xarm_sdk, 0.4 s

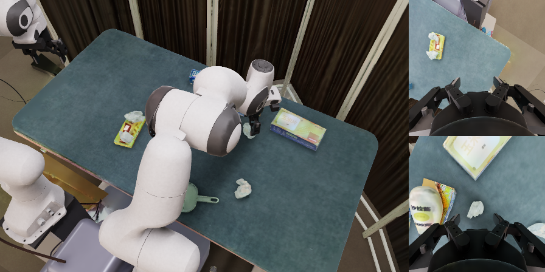R 628 -263 68, 0 0 -100, -77 -64 0, 85. L 386 443 282, 0 1 -100, -48 88 1, 84. Camera -131 -466 1179, 47 25 -84, 48 -88 1
right.set_servo_cartesian([628.2, -262.8, 67.8, -180.0, 0.3, -50.4])
right.set_gripper_position(848)
left.set_servo_cartesian([385.8, 443.0, 282.3, 179.7, 0.2, -151.1])
left.set_gripper_position(845)

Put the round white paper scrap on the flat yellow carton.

right.set_servo_cartesian([627.1, -261.4, 41.4, -180.3, 0.2, -46.7])
right.set_gripper_position(849)
left.set_gripper_position(847)
